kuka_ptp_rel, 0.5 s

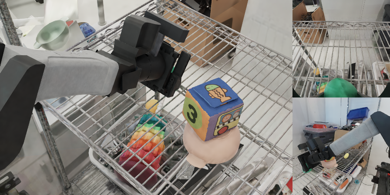R joints 12 157 119 6 6 5, 661 130 41, 84 7 -54, 8 -100 -2, 54. Camera 235 -228 605, 47 47 -75, 71 -71 0

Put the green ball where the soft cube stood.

PTP_REL {A1 -0.03, A2 1.03, A3 0.02, A4 0.30, A5 -0.04, A6 0.16}
GRIP(48.0)
